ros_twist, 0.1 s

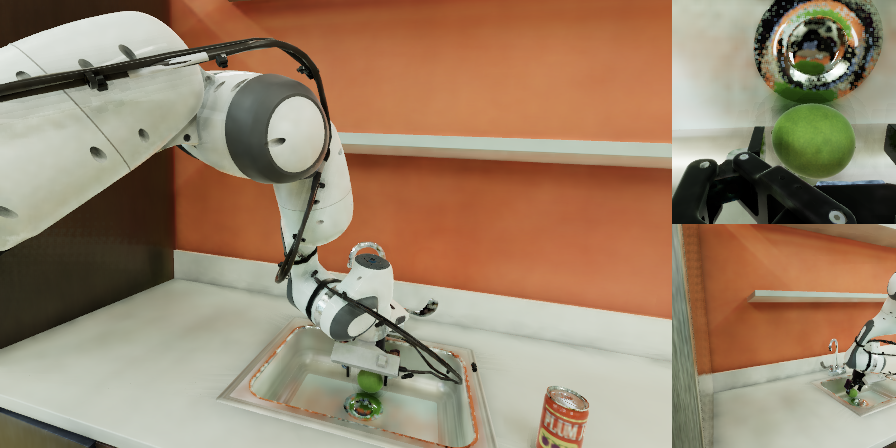R 650 -251 -72, 30 2 -95, -3 100 1, 83. Camera -72 -363 427, 95 28 -17, 29 -95 6

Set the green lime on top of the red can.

twist: {linear: {x: 0.004, y: -0.001, z: -0.016}, angular: {x: 0.00, y: 0.00, z: 0.00}}
gripper: {position: 0.083}
